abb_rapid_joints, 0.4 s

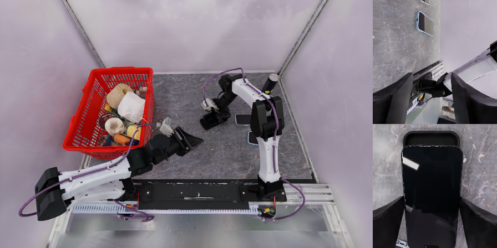R joints 17 131 109 -73 -31 -101, 395 -120 49, -21 49 -85, 90 44 3, 72. L joints -61 57 31 7 -10 -77, 171 -6 204, 61 -73 -31, -1 -40 92, 48. Camera -109 17 851, 49 3 -87, 1 -100 -3
T_ROB_R: MoveAbsJ [16.5,130.6,109.1,-72.8,-31.4,-100.9], vmax, fine, tool0;
T_ROB_R: g_MoveTo 71.6;
T_ROB_L: MoveAbsJ [-60.9,56.6,31.2,7.1,-10.5,-77.4], vmax, fine, tool0;
T_ROB_L: g_MoveTo 48.0;

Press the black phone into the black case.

T_ROB_R: MoveAbsJ [17.7,131.4,109.1,-72.4,-31.6,-100.7], vmax, fine, tool0;
T_ROB_R: g_MoveTo 30.5;
T_ROB_L: g_MoveTo 47.8;
